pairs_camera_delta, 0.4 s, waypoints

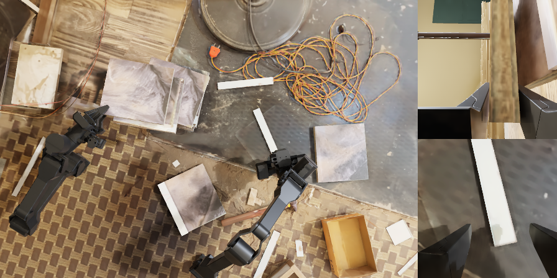R 256 70 1491, -9 -44 89, 98 -20 0, 56. L -331 -98 1290, 74 -67 6, -1 7 100, 17. Camera 1537, 0 -6 -100

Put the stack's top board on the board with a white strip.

R: position x=+5 y=+2 z=+2 rotation rx=-0.1 ry=+0.2 rz=+0.2 grip=+1 | L: position x=+0 y=+0 z=+0 rotation rx=+0.0 ry=+0.0 rz=+0.1 grip=-17
